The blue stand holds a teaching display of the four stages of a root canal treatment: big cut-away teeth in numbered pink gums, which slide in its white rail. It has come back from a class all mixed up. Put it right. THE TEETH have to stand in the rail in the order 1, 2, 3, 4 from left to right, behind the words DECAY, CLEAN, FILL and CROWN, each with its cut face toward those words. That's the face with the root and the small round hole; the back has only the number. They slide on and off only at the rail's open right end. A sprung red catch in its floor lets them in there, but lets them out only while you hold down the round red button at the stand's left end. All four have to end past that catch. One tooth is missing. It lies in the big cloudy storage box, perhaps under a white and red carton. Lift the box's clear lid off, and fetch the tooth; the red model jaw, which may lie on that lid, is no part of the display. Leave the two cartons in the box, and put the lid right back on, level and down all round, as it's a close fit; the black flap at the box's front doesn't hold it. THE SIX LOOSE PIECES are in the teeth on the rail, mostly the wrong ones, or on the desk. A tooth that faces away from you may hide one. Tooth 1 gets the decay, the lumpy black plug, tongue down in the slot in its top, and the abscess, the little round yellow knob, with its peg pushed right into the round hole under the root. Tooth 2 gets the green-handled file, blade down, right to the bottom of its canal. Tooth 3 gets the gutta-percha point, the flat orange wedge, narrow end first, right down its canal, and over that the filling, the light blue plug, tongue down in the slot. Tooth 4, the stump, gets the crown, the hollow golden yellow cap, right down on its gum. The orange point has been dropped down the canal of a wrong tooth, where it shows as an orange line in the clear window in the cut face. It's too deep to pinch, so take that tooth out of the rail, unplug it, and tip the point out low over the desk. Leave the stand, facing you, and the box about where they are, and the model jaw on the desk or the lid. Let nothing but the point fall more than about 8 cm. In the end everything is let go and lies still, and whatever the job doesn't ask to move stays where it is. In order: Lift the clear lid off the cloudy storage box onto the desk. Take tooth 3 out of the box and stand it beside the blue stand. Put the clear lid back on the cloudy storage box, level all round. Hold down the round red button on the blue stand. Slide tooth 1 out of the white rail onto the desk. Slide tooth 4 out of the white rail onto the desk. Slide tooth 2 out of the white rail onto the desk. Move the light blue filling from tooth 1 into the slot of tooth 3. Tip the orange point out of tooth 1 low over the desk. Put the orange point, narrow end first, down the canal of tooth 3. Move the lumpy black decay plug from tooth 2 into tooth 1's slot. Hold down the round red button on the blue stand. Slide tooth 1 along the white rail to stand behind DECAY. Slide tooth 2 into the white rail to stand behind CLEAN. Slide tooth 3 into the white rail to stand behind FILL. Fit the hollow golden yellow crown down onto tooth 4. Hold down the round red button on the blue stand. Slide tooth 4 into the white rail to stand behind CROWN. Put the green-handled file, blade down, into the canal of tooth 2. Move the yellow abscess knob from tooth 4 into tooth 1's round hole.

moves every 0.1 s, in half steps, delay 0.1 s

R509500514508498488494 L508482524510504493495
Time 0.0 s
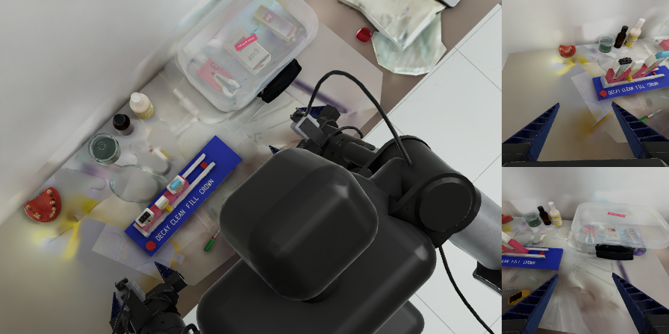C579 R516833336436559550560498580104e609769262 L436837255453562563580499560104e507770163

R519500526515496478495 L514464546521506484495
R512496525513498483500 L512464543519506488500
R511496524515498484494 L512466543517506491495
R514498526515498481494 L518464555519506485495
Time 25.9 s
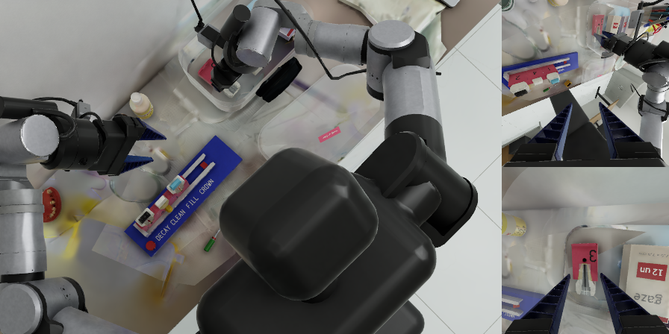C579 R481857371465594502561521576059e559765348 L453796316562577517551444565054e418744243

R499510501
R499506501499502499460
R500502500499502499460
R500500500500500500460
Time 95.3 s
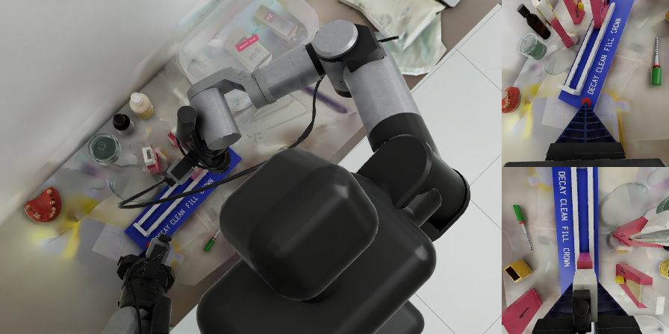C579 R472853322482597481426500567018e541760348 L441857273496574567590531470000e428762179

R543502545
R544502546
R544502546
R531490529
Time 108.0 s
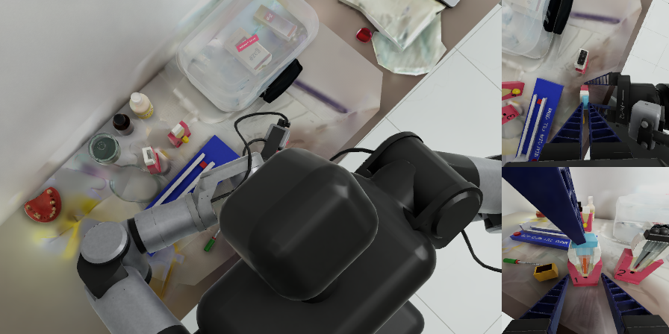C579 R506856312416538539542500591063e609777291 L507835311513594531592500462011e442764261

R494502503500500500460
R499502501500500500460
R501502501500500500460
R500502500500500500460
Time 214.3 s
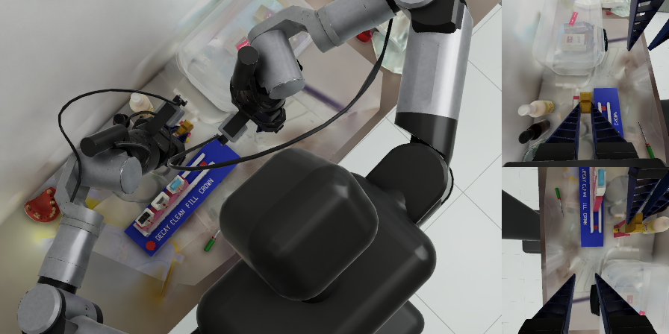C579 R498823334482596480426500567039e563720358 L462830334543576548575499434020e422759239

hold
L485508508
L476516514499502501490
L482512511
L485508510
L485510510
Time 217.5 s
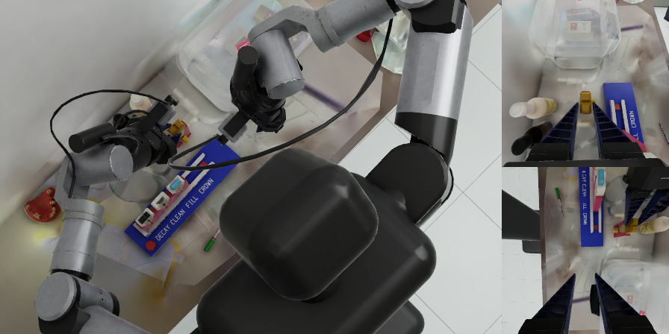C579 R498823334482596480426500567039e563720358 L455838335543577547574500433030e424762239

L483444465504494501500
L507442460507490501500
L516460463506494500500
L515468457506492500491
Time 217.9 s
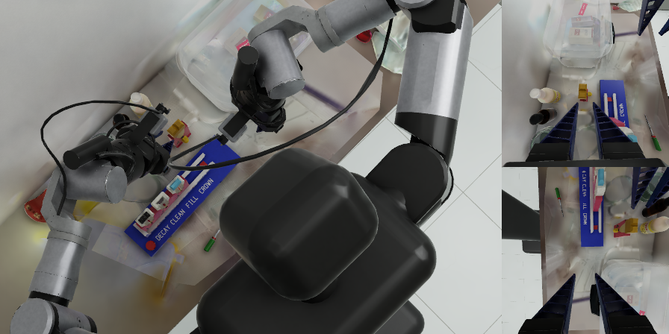C579 R498823334482596480426500567039e563720358 L454829329540576552578502437030e418758229

L513468444506488503491
L517468437506488503495e486492424
L516476436506490503493e493498422
L510482430506490503494
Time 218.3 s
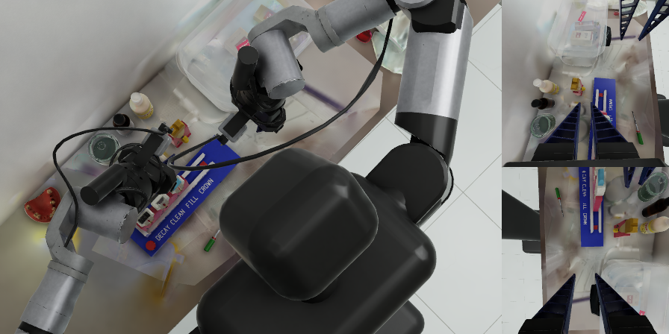C579 R498823334482596480426500567039e563720358 L456823317533574559583507445019e415755216

L504484430506490503500
R480508504 L503490429504490504494
R461516510 L499496428503490506494
R454518512 L500500429503490503500
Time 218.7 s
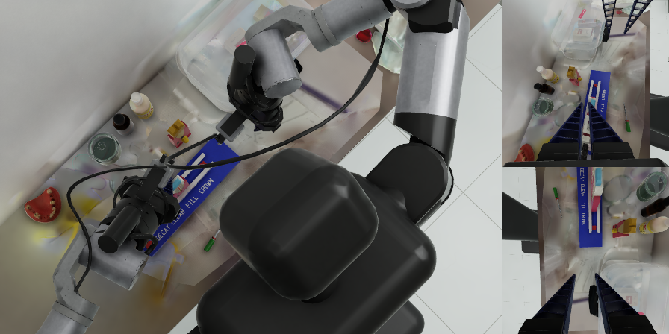C579 R493825336482596480426500567039e559722358 L455821301524573564588512453011e416752198

R454520512 L495508432502490504500
R454522512 L492516430500490506500
R455522510 L489518432503490506500
R455522513 L486526435502490507490
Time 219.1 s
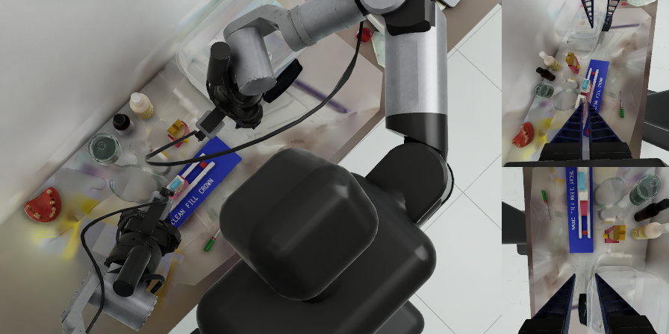C579 R484828338482596481426500567039e551725358 L453823289517572567590517459010e419750186

R454522512 L482536437499490507490
R454520512 L484538441499490507500
R455520510e464536491 L480548451499490507500
R457522512e466538490 L479556461499492507500
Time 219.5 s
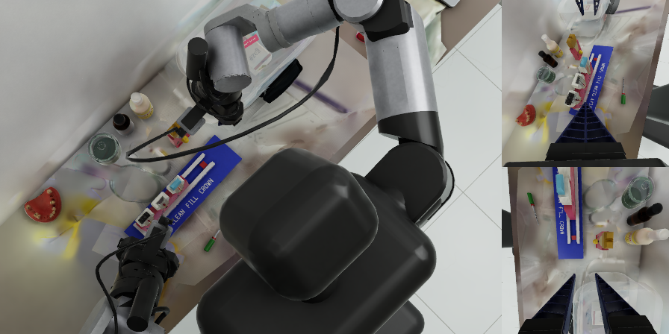C579 R474833341483597481425500567039e542731356 L448833277506573568591524466000e425751175

R458522510 L476556467497492509500
R473512505 L485534478497494503500
R479510505 L488530489499496501500
R479512505 L484532496499496504500e521530492
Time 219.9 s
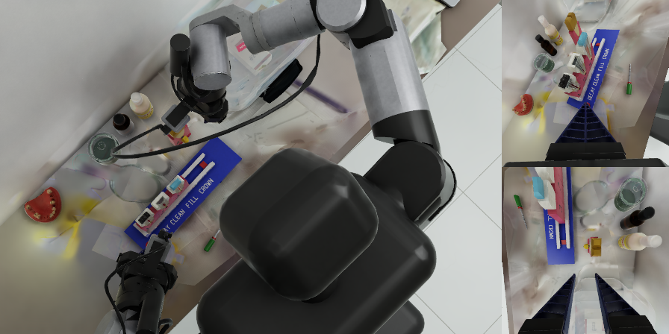C579 R468835343482597481426500567039e537735355 L445839274502574568591526468000e429754172

R479512502 L487532496499496504500e522530494
R485510502 L490526496
R487508499 L490522496499498504500
R490508499 L493518496
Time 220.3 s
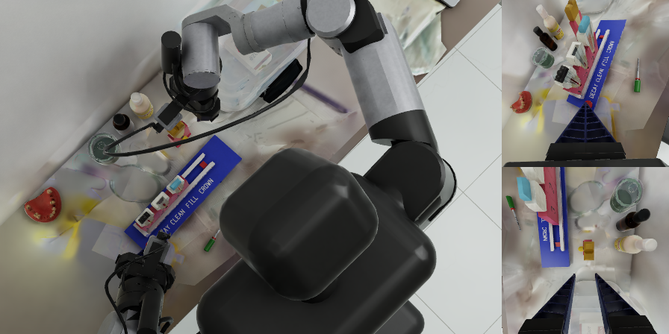C579 R465836344482597481426500567039e534737353 L443845274499574567591529470000e432759172

R491506497 L496514496
R493506499 L494514497499498501500
R493506499 L496512499
R494506497 L497512497
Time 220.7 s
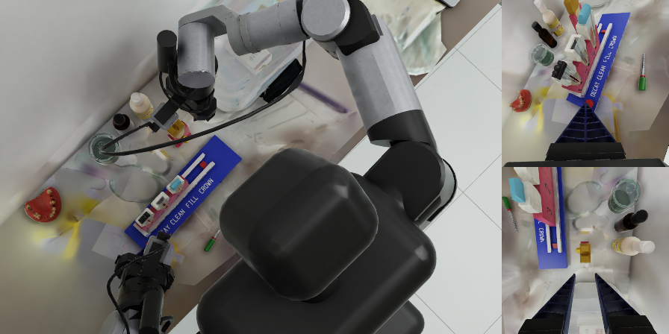C579 R463837344482597481426500567039e532738352 L442847274497574567591530471000e433761172

R496504496 L496510496
R496504496 L497510497499498501500
R497504497 L499506499
R498502496
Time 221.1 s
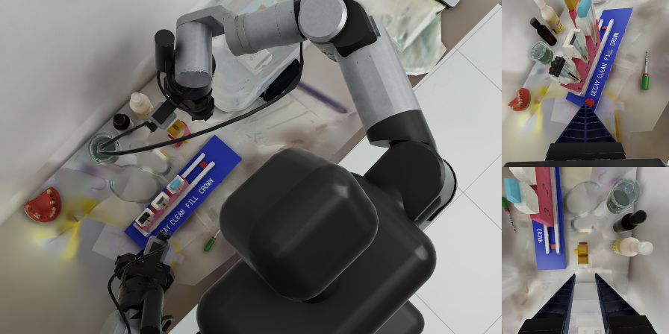C579 R462838345482597481426500567039e531738352 L442849273496575567591530471000e433762172

R501502496
R501502496
R501502496
R500502494
R501502496
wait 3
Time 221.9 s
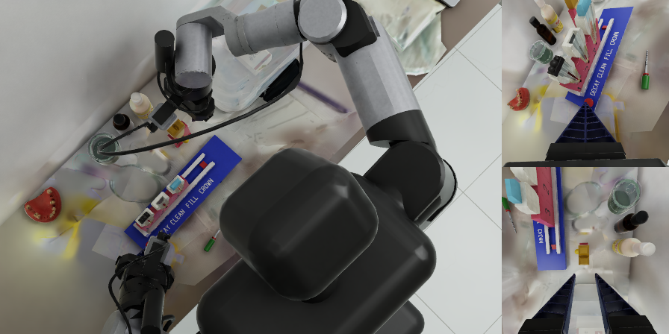C579 R462838344483596480426500567039e530740351 L442849273496575566591530471000e434763172

hold
R496520496 L497522497
R493540490 L494544497
R494550489 L498542496
R495548493 L501526499
R497528497 L501510501
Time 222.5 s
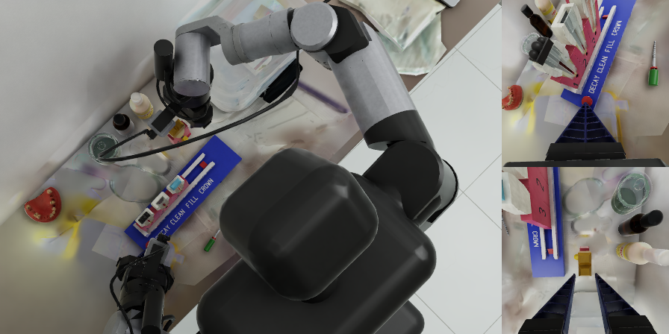C579 R461847341482596480426500567039e528744349 L441856273496575566591530472000e436766173

R497524497 L503508500
R493528499 L503512500
R497530494 L503514500
R499516501 L503508497
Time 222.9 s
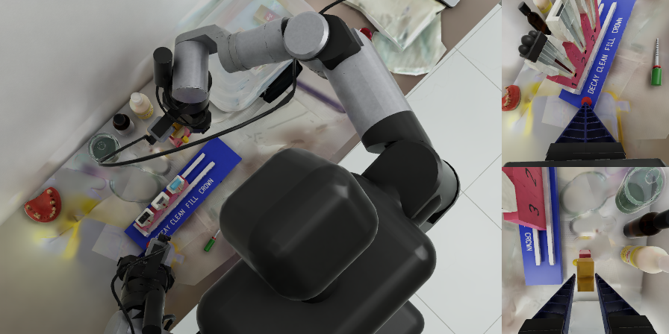C579 R460852340482596480426500567039e526747347 L441857273496574567591531472000e436767173

R499514501 L503506497
R497516500 L501506496
R499516499 L501506496
R499512501 L501506496
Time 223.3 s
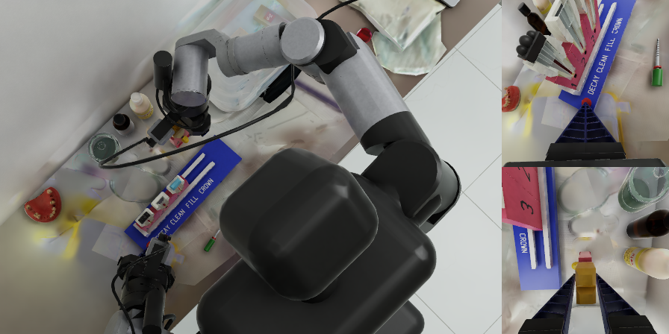C579 R459854340482596480426500567039e525750346 L441857274496574567591531472000e436767173

R499512501 L501506496
R500512500e503518494 L501506496
R500510500503500500491e503516494 L501506496
R497510497500502500491 L501506496
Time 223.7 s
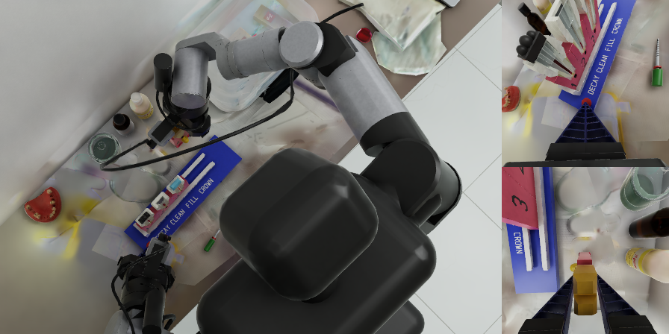C579 R459857340482597481426500567035e525752345 L441857274496574567591531472000e436767173

R497506497500500500465 L503506494
R501502501500500500469 L503506494
R500500503500500500483 L501506496
R500500503500500500482 L501506496
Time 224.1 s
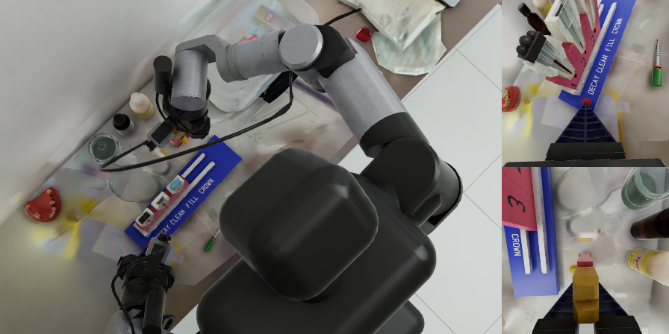C579 R459857339482597481426500567018e525753345 L441857274496574567591531472000e436767173

R500500503500500500482 L501506496
L501506496
L501506496
L503506494
L503506494
L501506496
L501506496
L501506496
L501506496
L503506494
L503506494
L501506496
L501506496
L501506496
R501476499 L501504496
R501454499 L501502499
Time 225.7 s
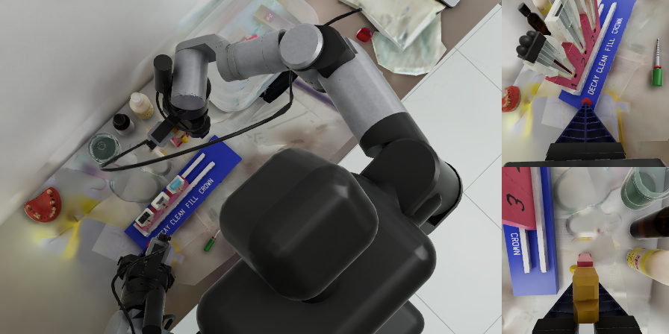C579 R460856339483597480426501567018e526751346 L441857274496574567591531472000e436767173

R514444497
R529450486 L501502499
R546466480 L501502496
R551478477 L501502496
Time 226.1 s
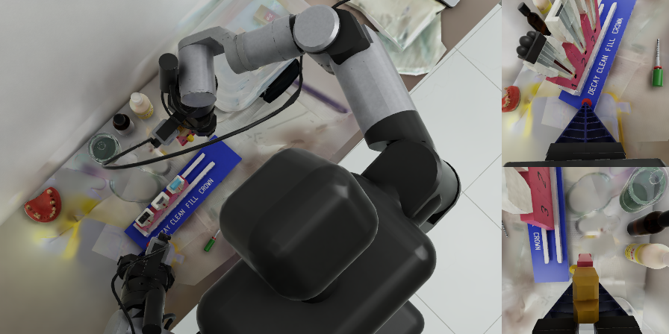C579 R465847337483597481426500568018e532745351 L441857274496574567591531472000e436767173

R532490486 L503502497
R528496485 L503504497
R531500485 L500504497
R536504484e533506509 L500502497
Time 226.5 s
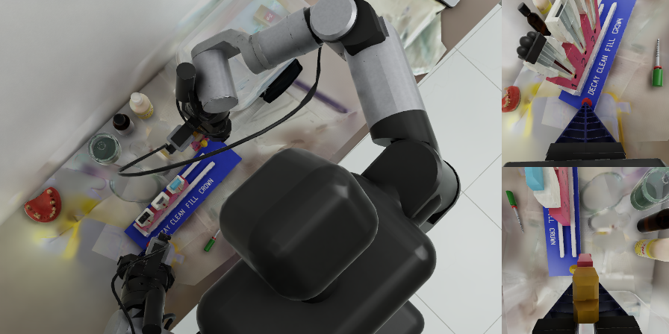C579 R473846334483597481426500567018e538742354 L441857274496574567591531471000e436767173

R521502489e521510503
R515506492
R513508495
R517510494
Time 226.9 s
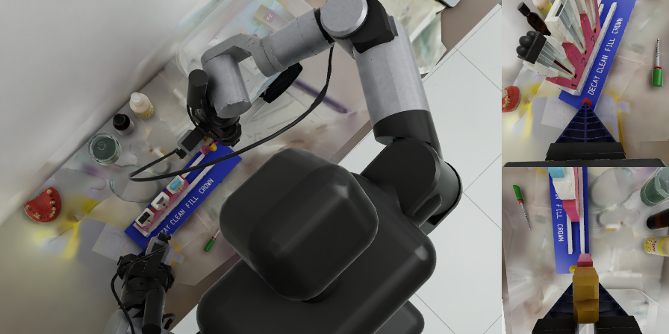C579 R477847332483597481426500567018e542743355 L441857274496574567591530471000e436767173

R513508495
R510506495
R508506497
R508506497
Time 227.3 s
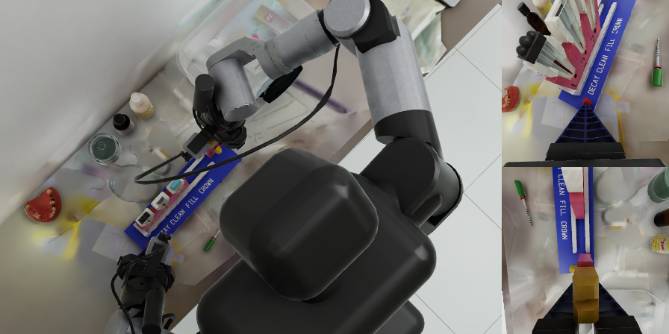C579 R479849331483597481426500567018e543744355 L441857274496574567591530471000e436767173

R508506497
R504504498
R503502500
R503500500
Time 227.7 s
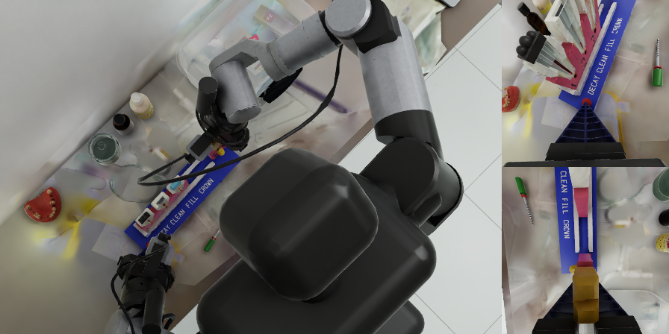C579 R480850331483597481426500567018e544744355 L441857274496574567591530471000e436767173

hold
hold
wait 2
R501512501
R501524501
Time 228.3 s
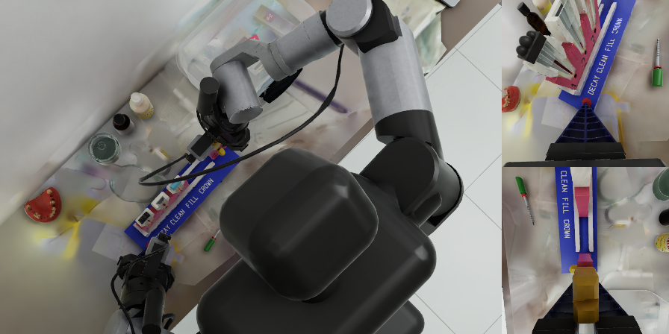C579 R480850331482596481426500567018e544745355 L441857274496574567591530471000e436767173

R501520501
R500508500
R497502500500498500514
R499502499500498500510
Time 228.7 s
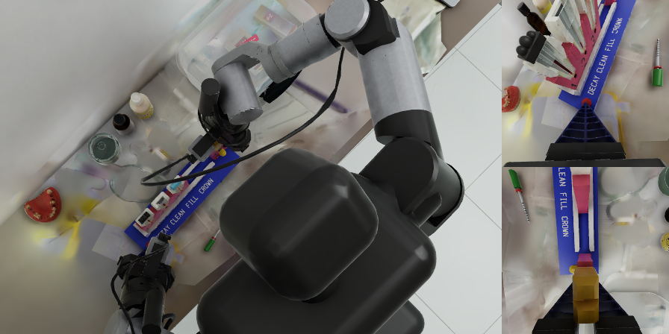C579 R481853331483597481426500567019e544746355 L441857274496574567591530471000e436767173

R499502499500500500508
hold
hold
hold
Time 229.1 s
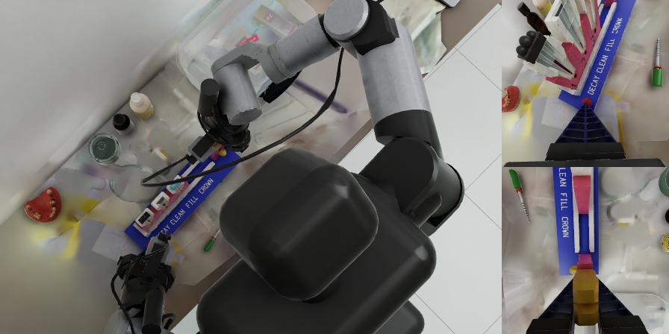C579 R480853331483597481426500567027e544746355 L441857274496574567591530471000e436767173

R513500515507500495500
R528500531512500490500
R521498522508500491480
R503498508503500497480
R499498501500500500490
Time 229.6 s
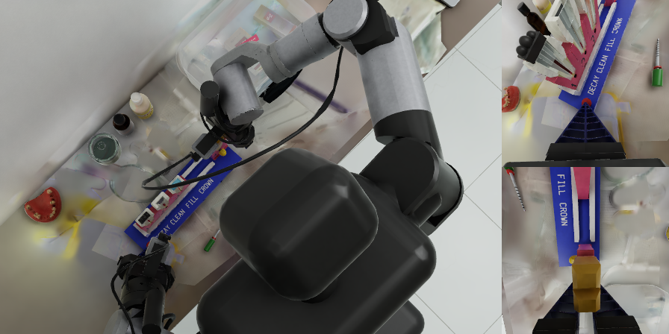C579 R484853335487598486426500567006e543745355 L441857274496574567591530471000e436767173

hold
hold
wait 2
R491498492
R484500482
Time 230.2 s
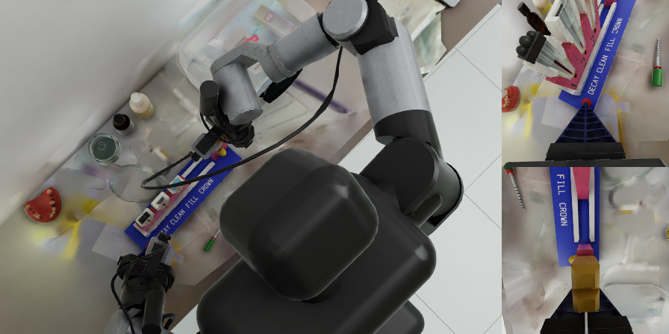C579 R484853334487598486426500567006e542745354 L441857274496574567591530471000e436767173

R476500475499498501500
R475500477
R468500467496500504500
R463500460495500506500e484520488
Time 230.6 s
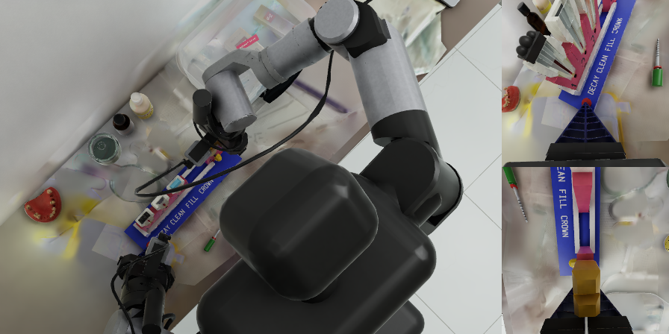C579 R479853329486598484425500566006e539747353 L441857274496574567591530471000e436767173

R466500463496500504500
R482502475
R484500482499502501500
R482500484
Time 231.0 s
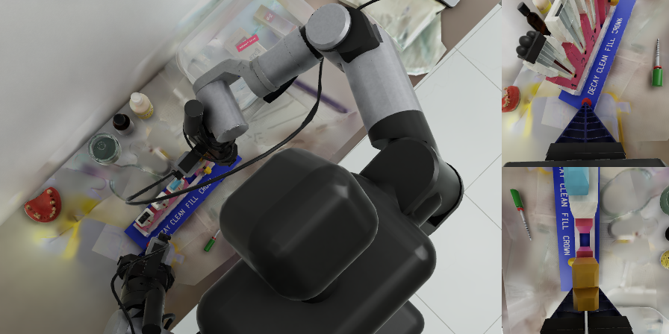C579 R474853323484597482426500567006e536749351 L441857274496574567591530471000e436767173

R484500482499500501500
R487500488
R488500489
R490500490499500501500
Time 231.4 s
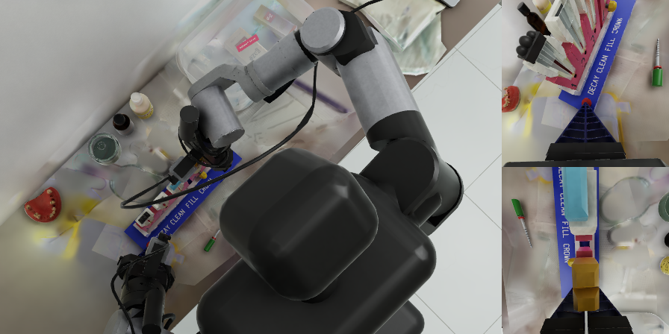C579 R471853320483597481426500567006e534750350 L441857274496574567591530471000e436767173

R491500492
R491500492
R491500489
R491500492
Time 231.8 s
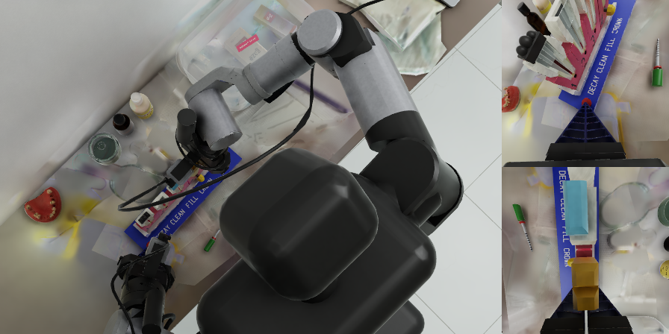C579 R470853319483597481426500567006e533750350 L441857274496574567591530471000e436767173

R494498495
R494498495
R494498495
R494498495
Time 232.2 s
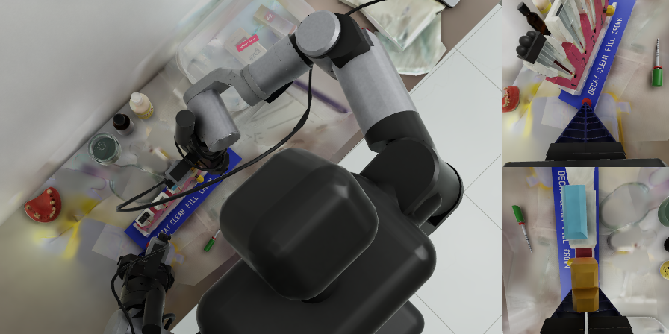C579 R470853319483597481426500567006e533750350 L441857274496574567591530471000e436766173

R496498496
R496498496
R496498496
R496498496
R496498496
R496498496
R496498496
R496498496
R496498496
R513476512500506503500 L501480499
R528452529503512503500 L500458497
R523444522503524506500 L510454501500504497514
R513446498502532507500 L521458506501506496507
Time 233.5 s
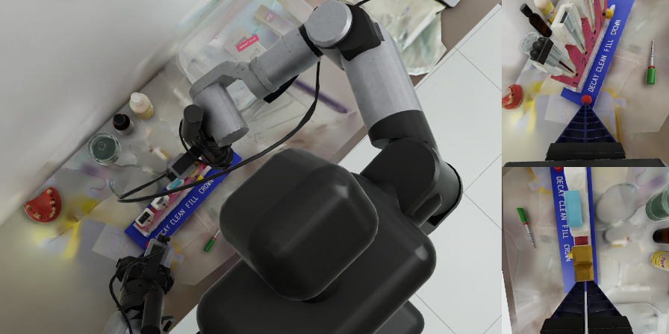C579 R472846322478596484434497575006e537746353 L442852272497576565591529470003e434763173

R509450484499532507507 L544476505497510492510
R508456483499532507507 L561492502491514486506
R511466480496534507507 L564494502491516486514
R513472474495534509500e530514503 L562494503492516485510
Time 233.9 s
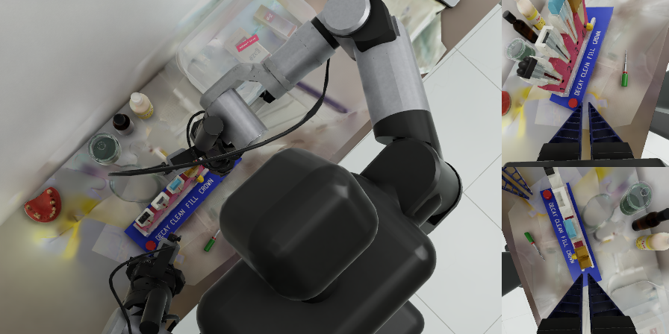C579 R472836317468594489455495589013e543743355 L453851270509580559590518461017e429760176

R516480474495532509505e530524500 L565496500492516485512
R513486471492532509500 L561496502492516488508
R513494474492534509505 L562496503491516486500
R515498475492534509500 L562496506492516485500
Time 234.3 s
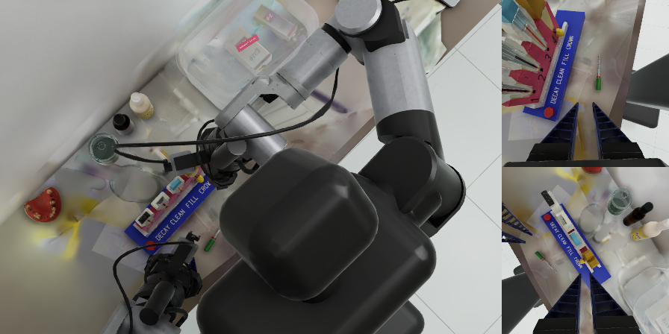C579 R473832312458591494480497598018e547748355 L466852268525583550587504450029e426760181

R516504474490532507505 L537494507497510492500
R513508474490532507500 L512494508
R513514480489532509505 L503494508
R511516483489532509500 L503492511
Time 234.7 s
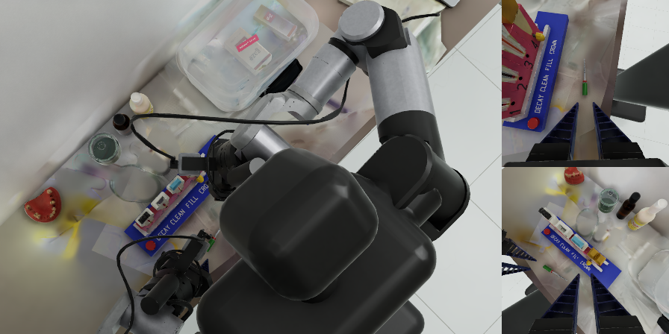C579 R473832307450586498504504600024e551756352 L471852267530583546585500447029e424761184

R511520488492532509505 L502494510
R510522490490532510500e536560470 L502494510
R513526495489532509500e543558469 L502492510
R511528497490534510500 L500494508
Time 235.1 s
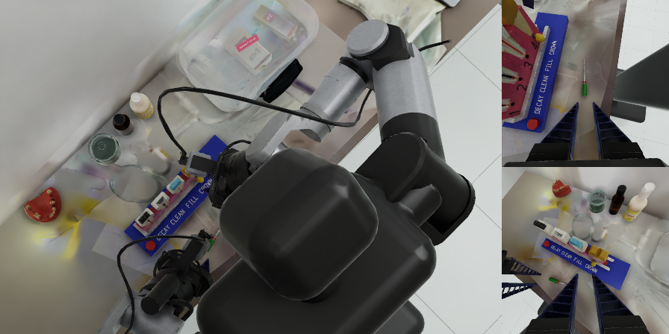C579 R474835305442582505527513595029e557766347 L471852268530583547585500447029e424761184

R509528503489534512500 L500496506
R512532505489532512500 L500498506
R510530512490530510500
R512528508492524509500
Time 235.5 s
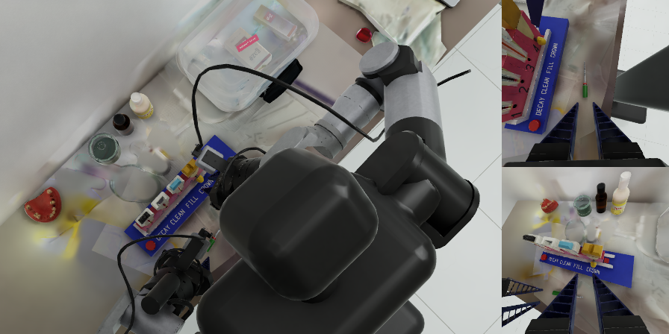C579 R473839305436576513546524585029e564775341 L471851269530583548584500446029e424761185

R509522511495520506500
R509520508496516504500
R506516508497514503500
R509518508496512502500
